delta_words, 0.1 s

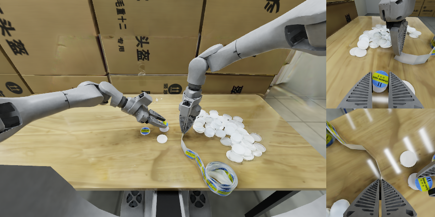R 114 518 471, -9 99 -13, -89 -2 45, 1. L 5 511 523, 75 64 12, 15 1 -99, 44. Base. Camera 564, 0 62 79, 100 -1 0

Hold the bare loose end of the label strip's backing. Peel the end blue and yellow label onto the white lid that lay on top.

R right 0 tipaway 0 close 1 L up 1 away 4 tipnear 1 ccw 1 close 4 B500500500
